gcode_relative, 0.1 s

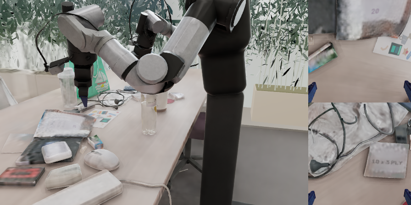R 419 -249 188, 43 -24 -87, -51 -86 -1, 103. L 409 269 193, 29 -34 -90, 37 -82 43, 103. Camera -87 1016 450, 29 -90 -31, -95 -31 0

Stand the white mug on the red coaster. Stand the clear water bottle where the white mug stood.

T1 G91 G1 X-7.4 Y4.5 Z-1.5 A0.7 B1.4 C-3.0 S103.4
T2 G91 G1 X-8.2 Y-2.8 Z-0.9 A-1.7 B3.2 C2.0 S103.4
